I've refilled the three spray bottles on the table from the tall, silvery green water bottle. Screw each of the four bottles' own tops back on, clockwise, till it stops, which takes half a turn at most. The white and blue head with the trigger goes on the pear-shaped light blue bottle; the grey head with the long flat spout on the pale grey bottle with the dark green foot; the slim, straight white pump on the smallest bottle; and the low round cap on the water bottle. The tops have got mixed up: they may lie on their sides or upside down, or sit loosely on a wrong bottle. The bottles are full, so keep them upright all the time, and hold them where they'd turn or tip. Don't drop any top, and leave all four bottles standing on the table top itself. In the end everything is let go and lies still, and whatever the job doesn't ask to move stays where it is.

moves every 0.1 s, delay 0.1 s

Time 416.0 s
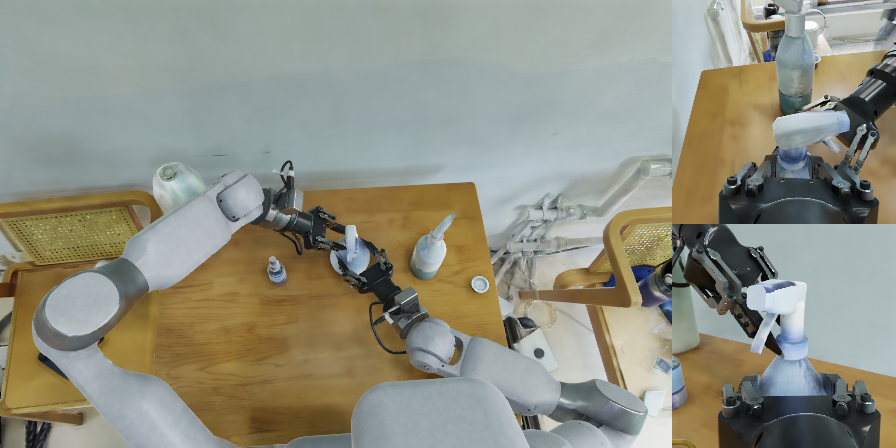C565 R504782367447526581584499555067e627765268 L508773363572570496489506401031e406683298

L499509498500520502490
L499508498499519502490
L499508498499520502490
L499508498499520502490
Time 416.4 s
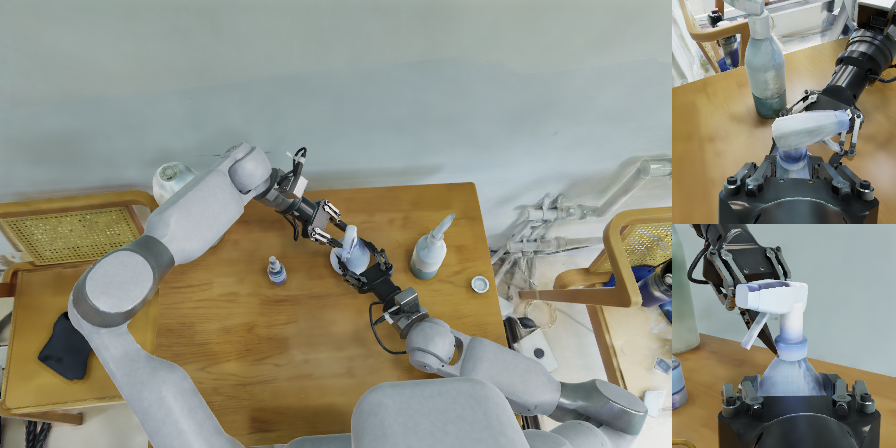C565 R504781367447526581584499555066e627765268 L508773363567570476460506408031e416687307

L499508499500520501490
L500508499500520501490
L500500500500500500490
L500500500500500500490
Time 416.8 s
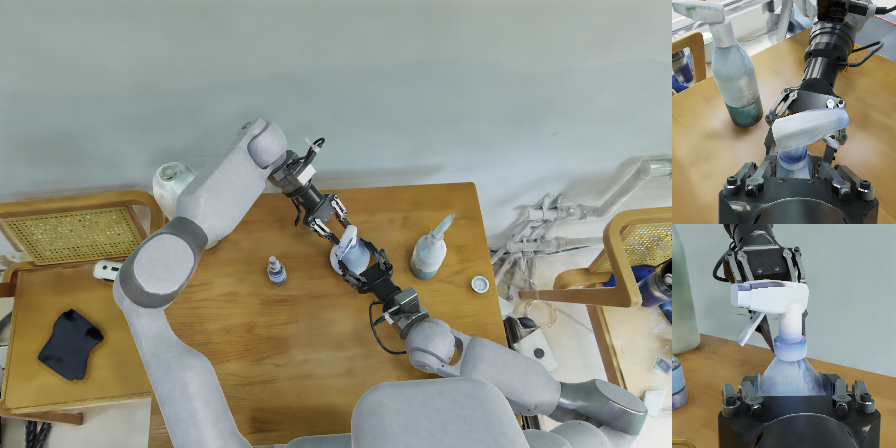C565 R504781367447526581583499555066e627765268 L508773362559571461439507421031e428692314

R499501499 L499500497500504499490
R501502499
R501502500
hold
